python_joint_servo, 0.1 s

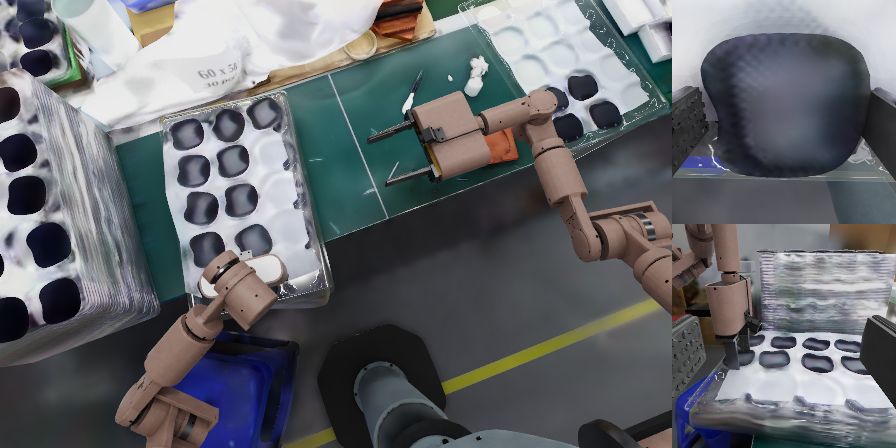R joints -51 80 95 -40 92 100 -101, 542 -115 287, 0 100 -1, 100 0 0, 82. L joints -126 -89 148 -94 -33 110 -59, 432 200 94, 1 -1 -100, -10 -100 1, 80. Camera 294 69 1099, 20 -7 -98, -35 -94 0
right.servo_j([-0.890, 1.404, 1.659, -0.692, 1.603, 1.751, -1.759])
right.gripper.move(0.082)
left.servo_j([-2.202, -1.554, 2.586, -1.637, -0.571, 1.921, -1.037])
left.gripper.move(0.080)

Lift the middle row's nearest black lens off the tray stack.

left.servo_j([-2.194, -1.561, 2.579, -1.639, -0.561, 1.929, -1.033])
left.gripper.move(0.073)
